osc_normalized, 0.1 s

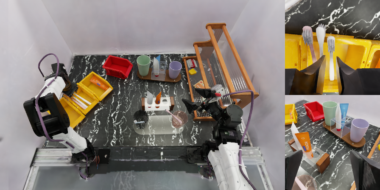R 245 -214 227, 80 60 5, 60 -80 -1, 90. L 356 452 83, 34 36 -87, 86 -50 13, 15. Camera -123 11 849, 51 2 -86, 0 -100 -2

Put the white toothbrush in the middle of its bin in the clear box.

[0.000, 0.000, 0.000, 0.000, 0.000, 0.000, -0.99, 0.000, 0.000, 0.000, 0.000, 0.000, 0.000, 0.68]
